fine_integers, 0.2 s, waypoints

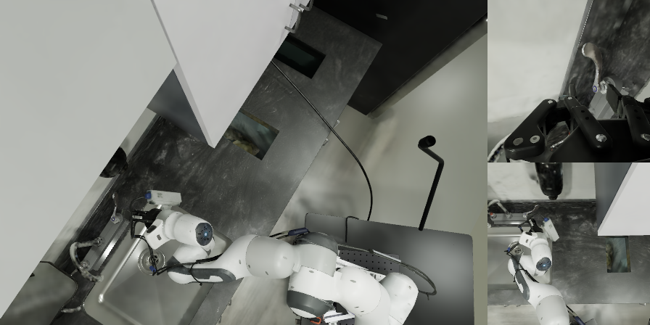R 848 -249 160, 84 -14 -52, -52 -1 -85, 46. Camera 447 -248 1410, 1 -16 -99, -100 -7 0
84764,-24874,15974,-15749,16937,-10372,4622

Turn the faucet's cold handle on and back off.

done
